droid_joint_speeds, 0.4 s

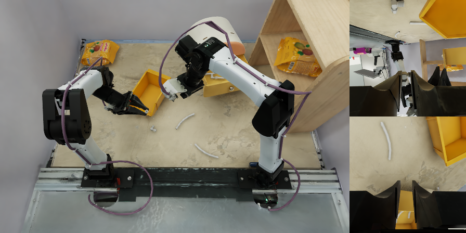R joints 43 113 111 -75 -16 -86, 304 -8 178, -3 35 -93, 76 61 21, 22. L joints 2 97 63 -70 45 -64, 236 166 136, -15 -71 -68, 96 -28 8, 18. Camera -168 31 879, 46 1 -89, 1 -100 -1

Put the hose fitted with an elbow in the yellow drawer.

[0.24, 0.27, -0.39, 0.36, -0.06, -0.24, 0.70, 0.00, 0.00, 0.00, 0.00, -0.01, -0.03, 1.00]
